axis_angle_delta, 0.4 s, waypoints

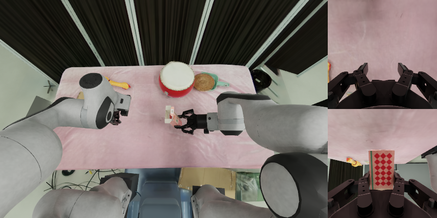R 373 -59 129, 2 93 -37, -100 2 1, 44. L 379 247 157, 0 0 -100, -100 2 0, 68. Camera 154 6 857, 37 2 -93, 8 -100 1

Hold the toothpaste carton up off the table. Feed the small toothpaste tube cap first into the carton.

right position: 0.0 0.0 0.1; rotation: -0.39 -0.57 0.72 0.5; gripper: 0.4
left gripper: 6.8
